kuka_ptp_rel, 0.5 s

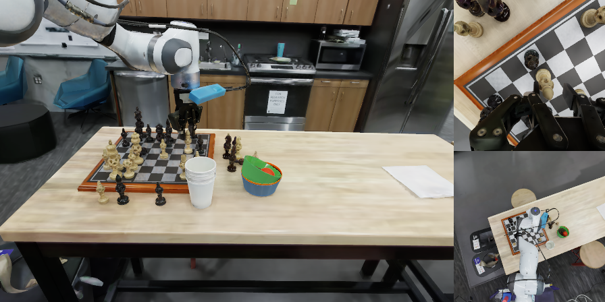R joints -14 27 -1 -90 1 117 -83, 661 -176 90, -2 1 -100, -92 39 2, 40. Camera -68 -456 467, 85 16 -49, 21 -98 3

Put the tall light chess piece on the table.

PTP_REL {A1 -0.02, A2 0.82, A3 0.02, A4 -0.80, A5 0.03, A6 1.62, A7 -0.05}
